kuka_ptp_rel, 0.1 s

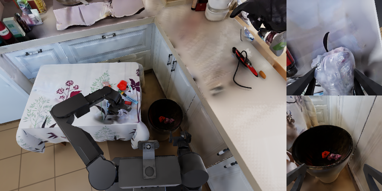R joints 31 6 -5 -134 -8 1 33, 286 -231 -77, 94 2 -34, 3 -100 1, 99. L joints 99 -39 -105 91 76 -64 -67, 417 182 27, 0 -1 -100, -90 44 0, 58. Camera -103 35 1054, 52 -2 -85, -3 -100 1

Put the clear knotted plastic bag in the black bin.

L: PTP_REL {A1 2.43, A2 0.46, A3 -1.18, A4 -0.41, A5 3.35, A6 -0.62, A7 -1.09}
L: GRIP(17.4)
